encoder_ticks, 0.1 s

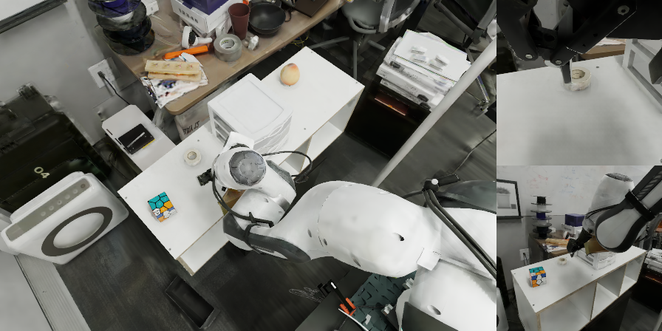R joints 61 30 -41 -123 13 171 27, 647 193 112, 47 -7 -88, -20 -98 -3, 77. Camera 274 392 959, 35 -29 -89, -64 -77 0
2741,2393,1577,645,2194,3991,2354,77

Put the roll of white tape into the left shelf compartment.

2673,2481,1620,769,2210,3948,2351,78
